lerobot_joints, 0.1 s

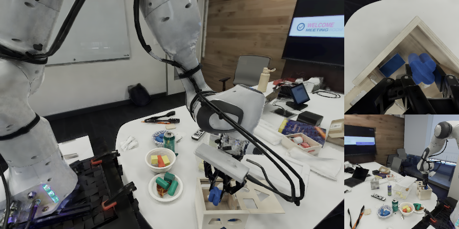R joints -16 33 -11 -123 -1 146 -41, 450 -255 162, -20 -2 -98, -24 97 3, 35. Camera 133 -493 636, 46 76 -46, 85 -52 0
{"j1.pos": -16.5, "j2.pos": 33.2, "j3.pos": -10.9, "j4.pos": -122.7, "j5.pos": -0.6, "j6.pos": 145.9, "j7.pos": -40.7, "grip.pos": 40}

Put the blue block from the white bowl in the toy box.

{"j1.pos": -13.1, "j2.pos": 40.0, "j3.pos": -13.3, "j4.pos": -116.4, "j5.pos": -3.5, "j6.pos": 140.8, "j7.pos": -36.4, "grip.pos": 0}
